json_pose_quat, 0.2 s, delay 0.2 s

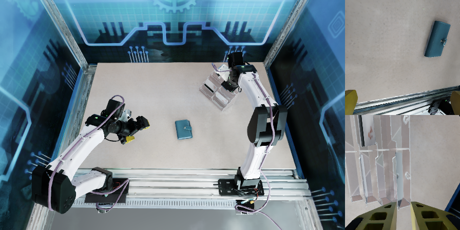R 470 -292 163, 46 -16 -88, 56 -71 42, 14. L 214 156 139, 21 -53 -82, 32 -76 57, 93. Camera -159 -6 953, 50 1 -87, 1 -100 -1
{"right": {"position": [0.470, -0.292, 0.163], "rotation": [0.160, 0.905, 0.346, 0.191], "gripper": 0.014}, "left": {"position": [0.214, 0.156, 0.139], "rotation": [0.292, 0.936, 0.189, 0.051], "gripper": 0.093}}

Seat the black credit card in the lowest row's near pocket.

{"right": {"position": [0.474, -0.293, 0.147], "rotation": [0.175, 0.903, 0.348, 0.182]}}
